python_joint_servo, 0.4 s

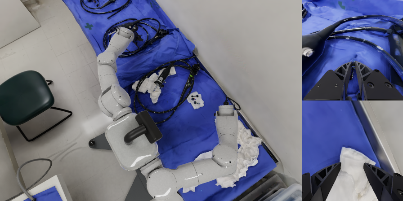R joints 1 -73 -39 -64 85 40 0, 598 -113 37, 44 0 -90, 76 -54 37, 54. L joints 64 -24 -54 -34 -74 26 -13, 413 754 10, 56 32 -76, 50 -87 0, 16. Camera 0 -128 1301, 16 27 -95, 86 -51 0
right.servo_j([0.020, -1.276, -0.688, -1.108, 1.481, 0.696, -0.002])
right.gripper.move(0.054)
left.servo_j([1.120, -0.424, -0.941, -0.601, -1.294, 0.458, -0.222])
left.gripper.move(0.016)

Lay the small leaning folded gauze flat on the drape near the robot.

right.servo_j([0.154, -1.156, -0.636, -1.416, 1.605, 0.825, -0.153])
right.gripper.move(0.013)
left.gripper.move(0.000)
